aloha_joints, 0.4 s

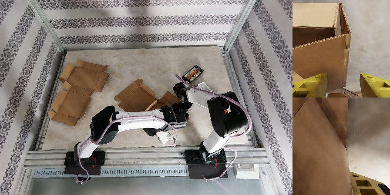R joints 21 95 49 -49 -23 65, 191 -156 24, -22 33 -92, -72 -70 -7, 2. L joints -73 124 100 -80 -21 57, 146 -32 76, 31 30 -90, -70 71 0, 36. Camera -169 -28 936, 49 2 -87, -1 -100 -2
[-1.280, 2.165, 1.747, -1.388, -0.367, 0.995, 0.38, 0.365, 1.659, 0.851, -0.858, -0.401, 1.142, 0.02]

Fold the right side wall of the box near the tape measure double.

[-1.276, 2.213, 1.686, -1.296, -0.372, 0.998, 0.32, 0.373, 1.674, 0.816, -0.801, -0.381, 1.171, 0.00]
